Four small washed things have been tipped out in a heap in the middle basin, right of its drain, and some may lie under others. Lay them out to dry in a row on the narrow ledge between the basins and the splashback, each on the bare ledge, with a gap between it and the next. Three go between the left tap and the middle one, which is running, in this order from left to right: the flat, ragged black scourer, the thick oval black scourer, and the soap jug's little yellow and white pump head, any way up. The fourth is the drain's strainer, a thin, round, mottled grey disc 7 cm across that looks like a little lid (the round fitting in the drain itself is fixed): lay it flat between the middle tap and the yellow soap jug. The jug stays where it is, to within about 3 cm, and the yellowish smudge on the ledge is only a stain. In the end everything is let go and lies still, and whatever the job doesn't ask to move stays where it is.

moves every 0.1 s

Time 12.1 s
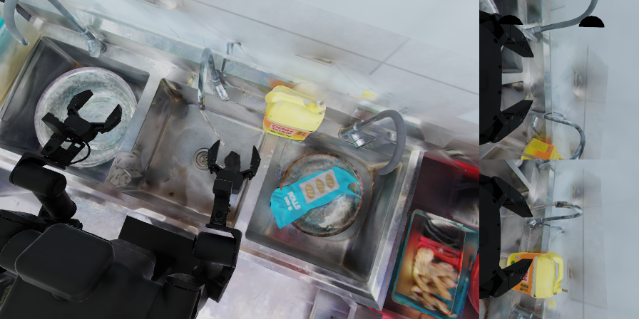C582 R508711300517525595598500482108e478743178 L399716340544526586589500455108e347746224

R499508499496501501500 L492504501496500502500
R499517497491503503500 L484509502492501504500
R496525496486505505500 L471511505489500507500
R495531495486506505500e516497525 L462515507485500509500
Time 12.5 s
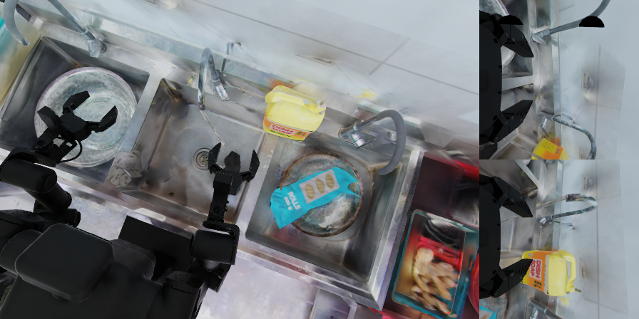C582 R508720298521539590597501477108e477743185 L394721340543539581588500453108e345746232

R494515499490503504500e543491518 L474505506491500505500
R503529493482506505500e552487523 L461514509486497508500e431464538
R504541488475509508500e557482526 L453524508480497511500e418447541
R503552484469510510500e569476519 L439532509475496513483e417439540
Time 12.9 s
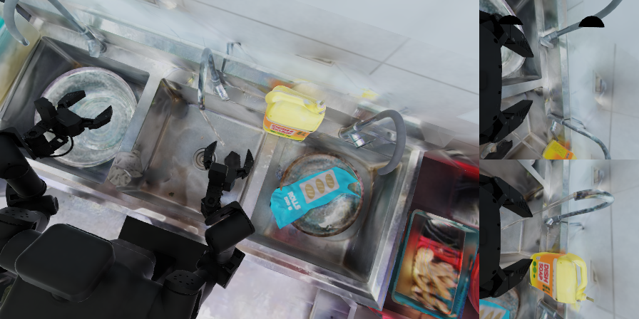C582 R504728299522551583596502473108e489740190 L386728341541555573587500451107e326736244

R503561479464512512500e601455504 L430536509473494514483e420430535
R503576474461513512500e599451498 L432533509474493512478e430431527
R507591467458514510500e582452497 L441530508478493511485e447438519
R504590469468511505500e541473495 L464523506487496508489
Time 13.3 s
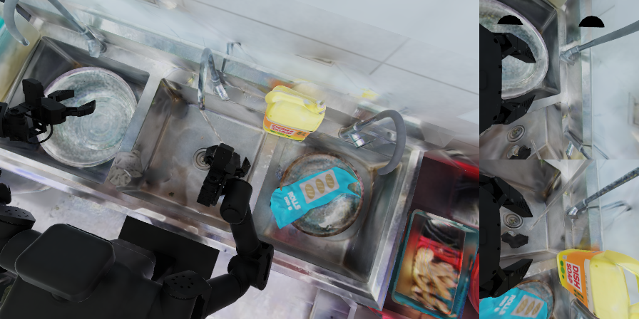C582 R503752293522581554591503459108e513729190 L365739344527578557590500457085e304715253

R495570482484505502500 L486517500492499503494
R484565487492503503500 L494508500496500501500e486481498
R484568487495504502500 L498502500e485480496
R481568486496503502494e481513481 L498503498
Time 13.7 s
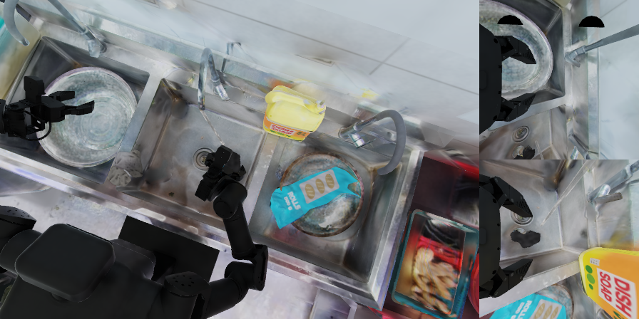C582 R500774290523586545588500453108e511731186 L363741344526581553590499457081e299708253

R482566485497503502494e482512483 L499502499
R485555488498502501494 Le490486496
R486547488497501501500 Le488483496
R491531492 L498502499
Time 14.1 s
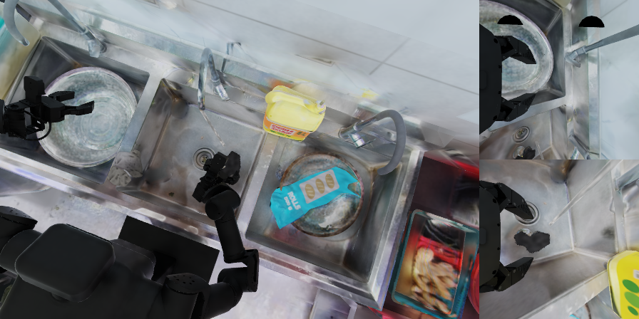C582 R495797286524588542587500451102e504735181 L363742344525581553590500457081e297704253

R493522494499501501500
R496510498
R497505498 Le494490498
Le494490498
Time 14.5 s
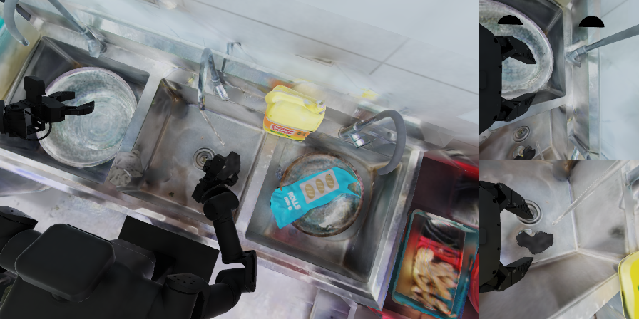C582 R493802284523588541586500450101e503735180 L363742344525581553590500457081e296703252

hold
hold
hold
hold
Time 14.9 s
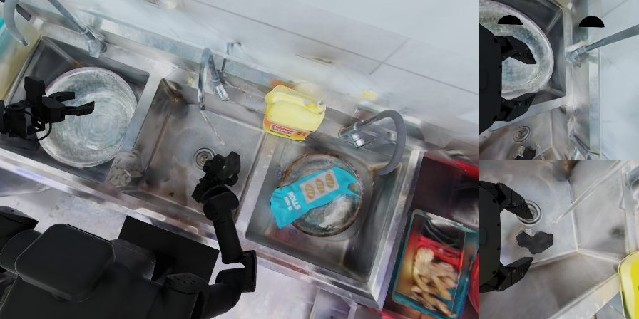C582 R493802284523588541587500450101e503736180 L363742344525581553590500457081e295702252

hold
hold
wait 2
R505511503501499496500
R509523506501498493500
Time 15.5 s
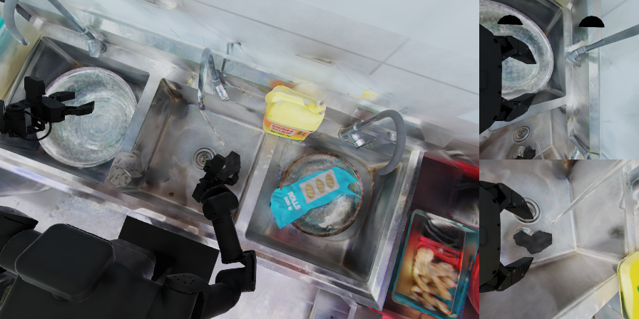C582 R494803285525587542587499450101e503736180 L363742344525581553590500457081e295702252

R510532506501497492495
R512534509502496491495
R510527506501497492495
R506519503500498495500
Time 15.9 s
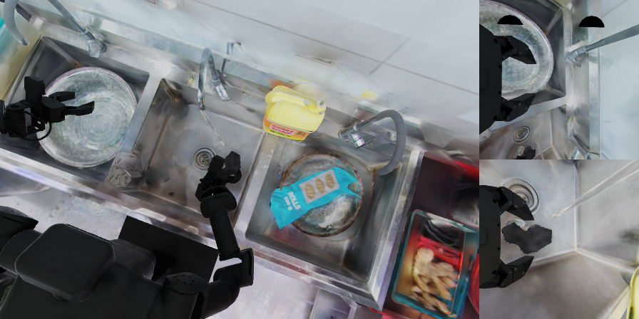C582 R499816287534583545588489454097e501737182 L363742344525581553590500457081e295702252

R503508503
R502502501
R500498502
R500498502
R500499502
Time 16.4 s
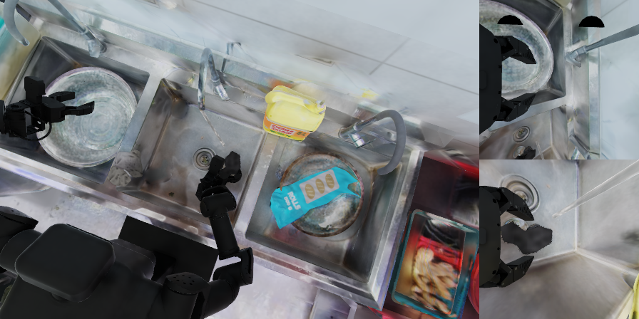C582 R499818288534582545588488455096e500737183 L363742344525581553590500457081e295702252

hold
hold
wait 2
R501502501
R501505502
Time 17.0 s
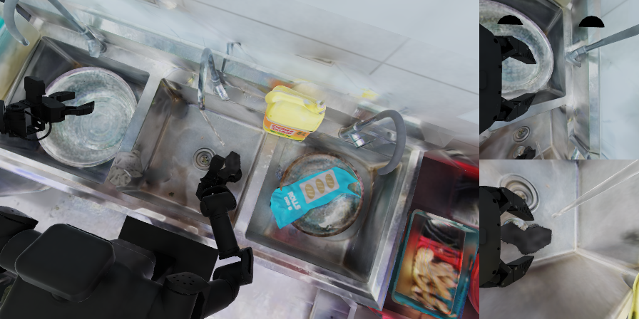C582 R499819288535582545588488455096e500737184 L363742344525581553590500457081e295702252

R501505503
R501506502
R501507502
R500506500
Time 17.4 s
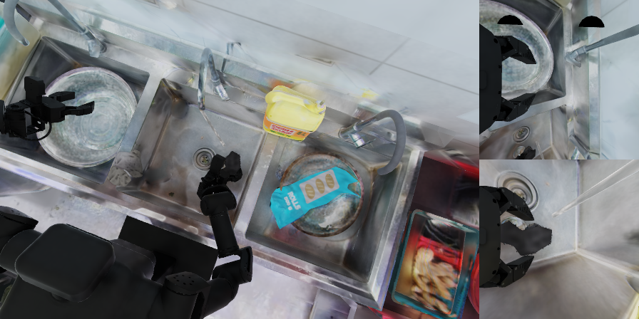C582 R500821289535582545588488455096e499737185 L363742344525581553590500457081e295702252

R500505500
R501506500
R501505500
R501505500
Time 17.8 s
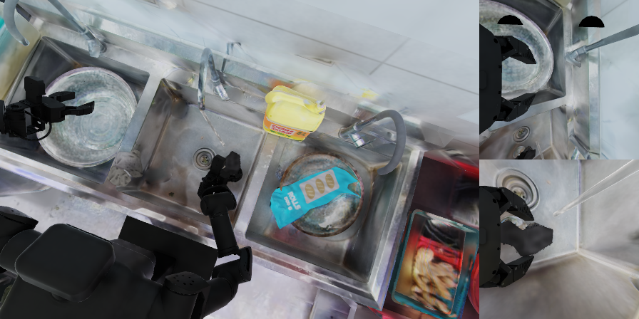C582 R500823289535582545588488455096e499737185 L363742344525581553590500457081e295702252

R500506501
R500506500
R500506500
R501506500
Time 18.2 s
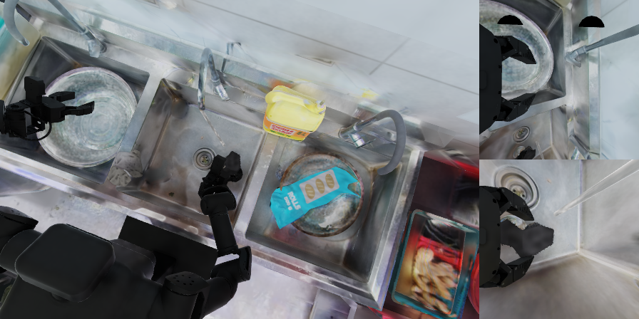C582 R500825289535582545588488455096e498738185 L363742344525581553590500457081e295702252

R501505500
R500502500
hold
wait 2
R500499500500500500494
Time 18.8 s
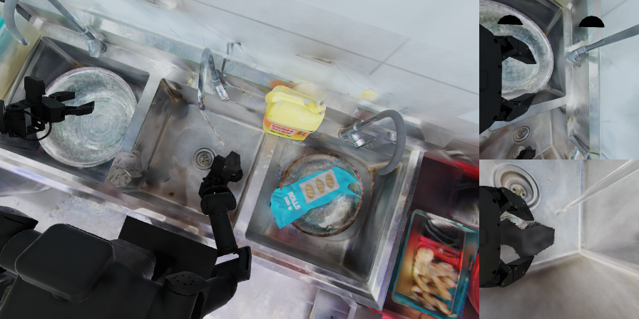C582 R501826289535582545588488455096e498738186 L363742344525581553590500457081e295702252

R500498500500500500494
R500497500500500500488
R500497499500500500488
R501497499500500500488
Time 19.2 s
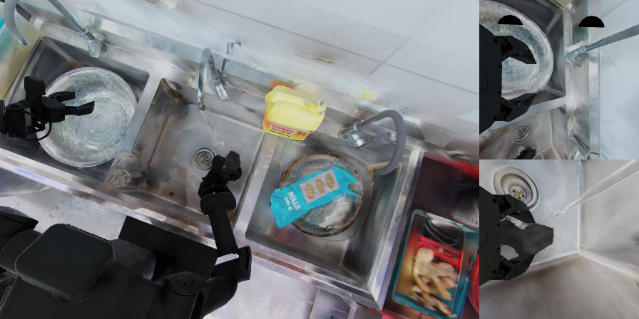C582 R500825290534582546588488455083e498738186 L363742344525581553590500457081e295702252

R501497499500501500488
R501497498500501500488
R500498498500500500488
R500499499500500500488
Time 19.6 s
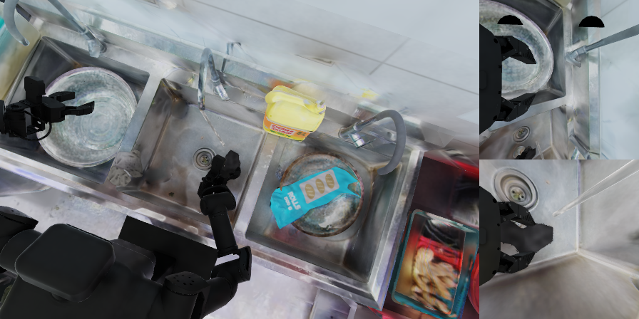C582 R500824290535582546588488454070e498738185 L363742344525581553590500457081e295702252

R501500498499500500488
R501501498499500500488
R500501499499500500488
R500497499500500500494
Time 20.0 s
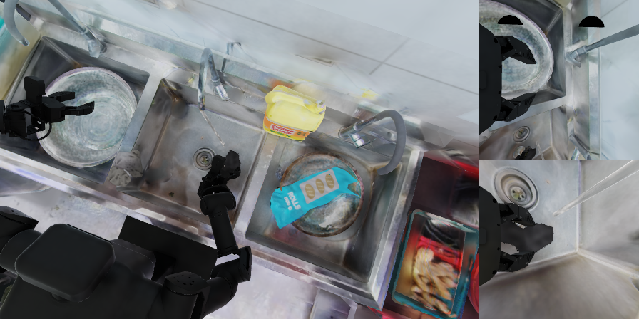C582 R500824290535582546588488454067e499738185 L363742344525581553590500457081e295702252

R500493499500500500494
R501487499500500500494
R502482500500500500504
R502481500
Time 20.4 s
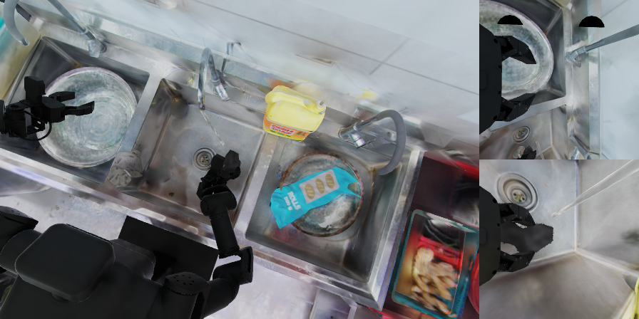C582 R500818289535582546588488455067e500737184 L363742344525581553590500457081e295702252

R501483500
R501491500
R501497500
hold
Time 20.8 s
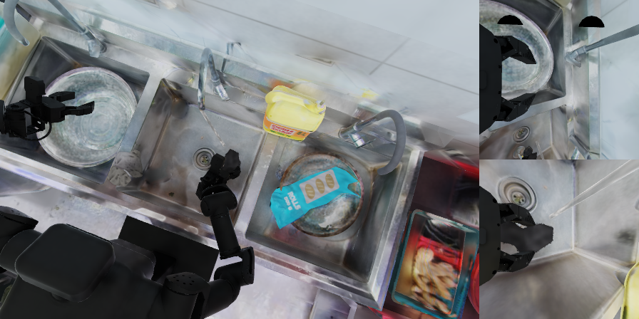C582 R500815289535582546588488455067e502736184 L363742344525581553590500457081e295702252

hold
R494489501500497500500
R487479503500493501500
R475464508501488501500
R469453510502484501500
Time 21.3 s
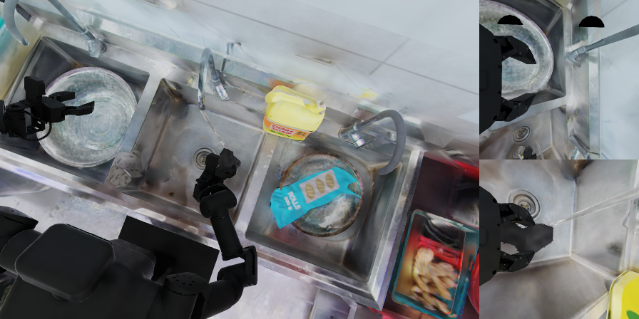C582 R492806290527583549593489466067e504735184 L363742344525581553590500457081e295702252

R459448515502481502500
R457449516502481501500
R451451520502480501500e497500525
R448454521502480502500e491502532
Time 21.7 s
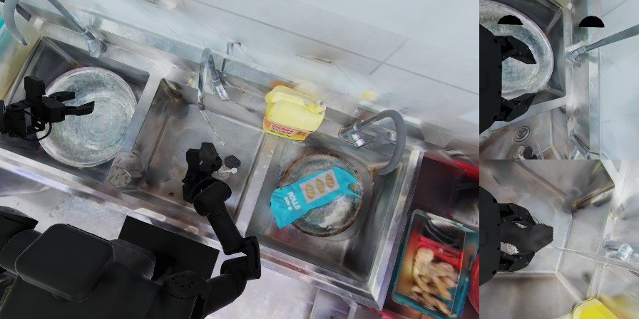C582 R473787295510583555599492494068e506733192 L363742344525581553590500457081e295702252

R446454524502481503500
R448455525502481502500
R446458526502481502500
R447461526502481502500
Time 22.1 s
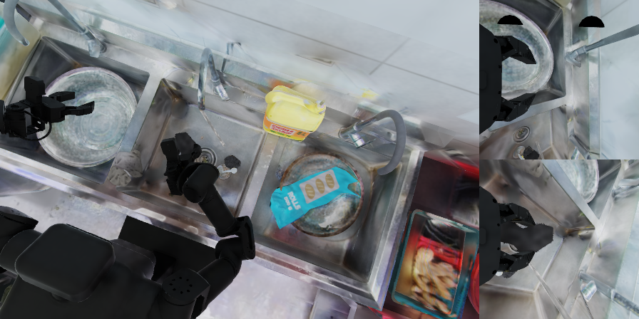C582 R451771304492582556598496521068e502731209 L363742344525581553590500457081e295702252

R447469529502482502500
R447475532501482501500e492473553
R446485535500483501500e492468554
R448490540501484500500
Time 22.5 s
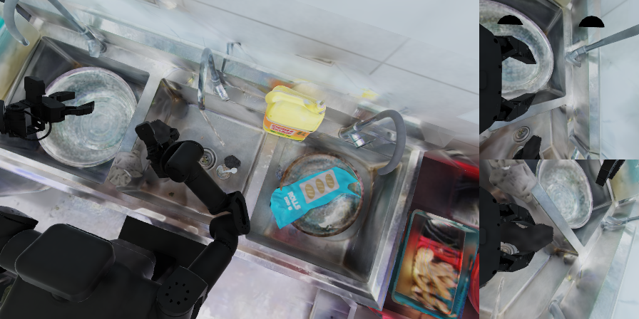C582 R429764317475582552589499545068e497722229 L363742344525581553590500457081e295702252

R449498541501485500500
R449502542501486500500
R458505537501488500500e478464537
R464504531500490500500e478466530
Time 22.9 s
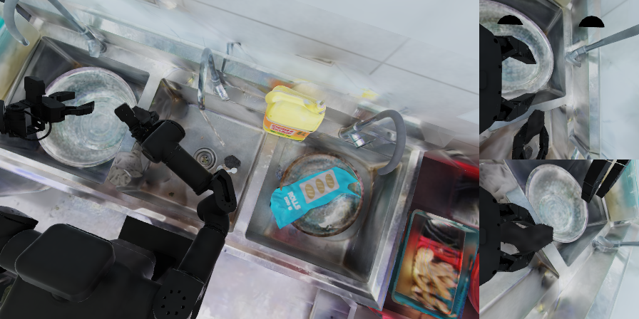C582 R409765331463581546579502561068e488710244 L363742344525581553590500457081e295702252

R481511523501494498500
R488516516501497498500
R495518506
R498513502
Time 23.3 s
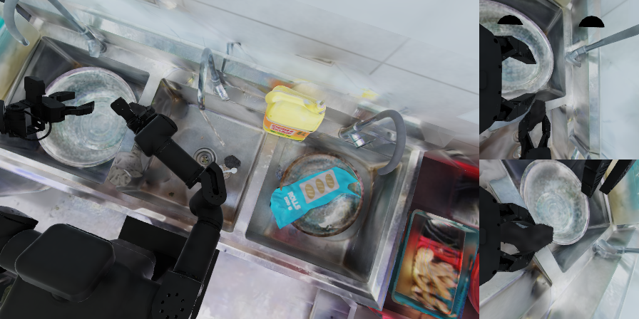C582 R405770337462581545577500564068e482705248 L363742344525581553590500457081e295702252

R499506501
R500504500
R499500500500500500514e504493503
R499500500500500500514e504492503
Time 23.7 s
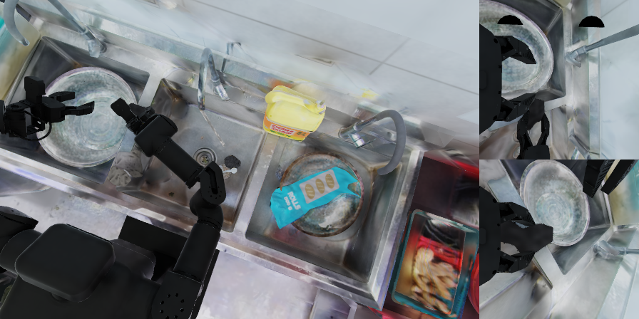C582 R403771337462581545576501564073e482705249 L363742344525581553590500457081e295702252

R503500502501500499511
R503500502
hold
hold
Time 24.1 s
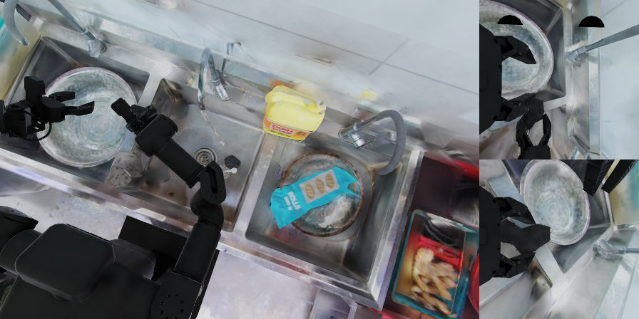C582 R404771337462581545577500564080e483704249 L363742344525581553590500457081e295702252

hold
hold
hold
hold
R502488498
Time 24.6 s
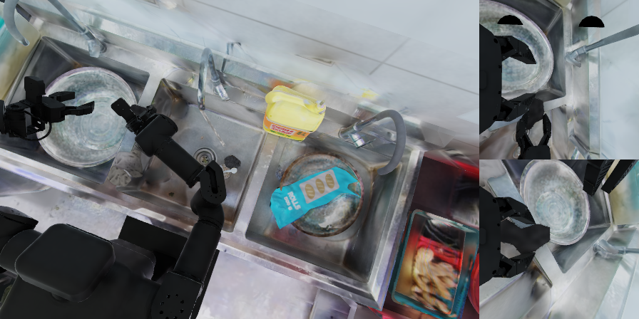C582 R404771337462581545577500564080e484704249 L363742344525581553590500457081e295702252

R503476496
R507468494500501500500
R511469490500502500500
R527481475500507499500 L510503497500495500500e497492501
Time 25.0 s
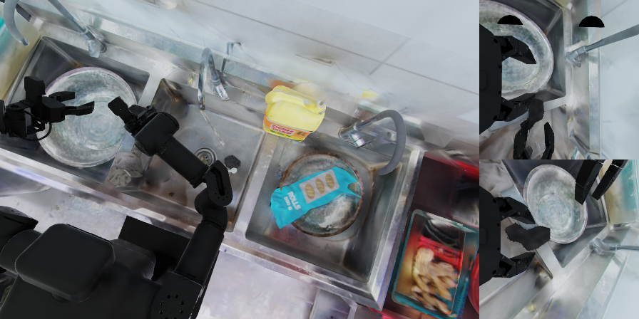C582 R409760333465582546579499561080e489703247 L363741344524581554591500459081e295701253

R540493461500511498500 L519506495499491500500e497491504
R548505453499513497500 L533515487497487501500
R550506454499513497500e536525462 L543517487497483501500
R553511460498513498506e537518461 L553520482496481500507
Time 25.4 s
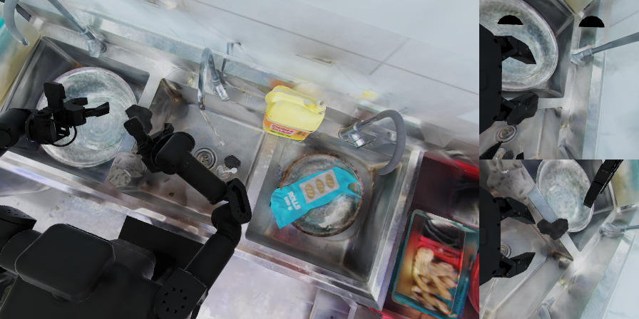C582 R429761316479583551589495546081e501714234 L375746341510582556598500482081e298700258

R558516467498513497506 L557519482496479500507
R560523472498514497507 L565518481496480499509
R561527475498514497500 L564516484498479499505e542448577
R537518485499508498500 L536509491499485501500e526439564
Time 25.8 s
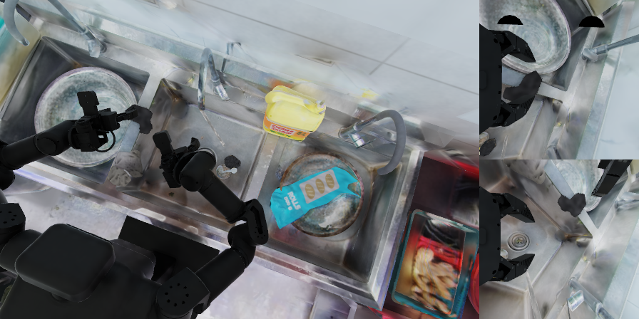C582 R452769306492585552595491529088e514718219 L397751336501585553600496504089e313707272

R538517486499508498500 L529520490499482503500e541432568
R550521484499512498500 L525529491499477504500e564425572
R565531479497515496500e517505459 L515538495499479505500e562443558
R561531478497514496500e513505460 L500544502501481507500e555459543
